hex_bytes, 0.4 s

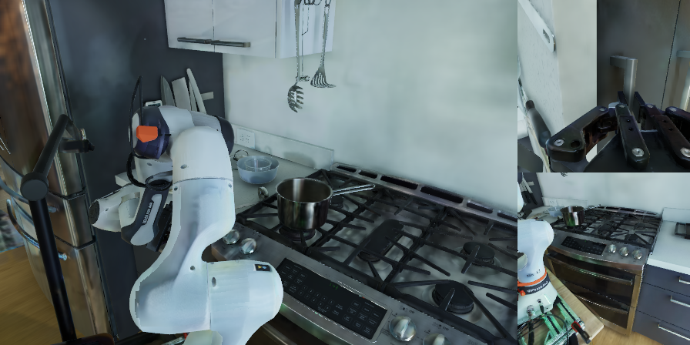R -282 720 1104, 54 58 61, -38 82 -43, 14. Camera 645, 0 41 91, 100 0 0

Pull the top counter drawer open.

80097A62762681280CFFF
